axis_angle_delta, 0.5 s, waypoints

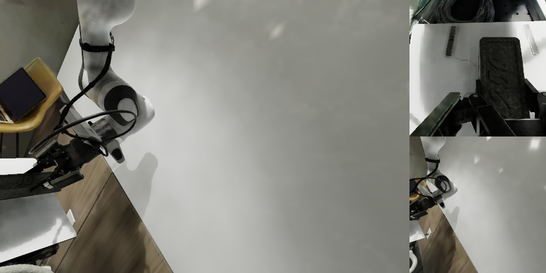R 338 27 107, -65 -9 -76, -10 99 -3, 49. Camera 139 -410 537, 84 48 -24, 53 -65 55

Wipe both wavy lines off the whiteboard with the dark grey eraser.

position: 0.0 0.5 -2.3; rotation: 0.94 0.22 -0.25 1.8; gripper: 0.9
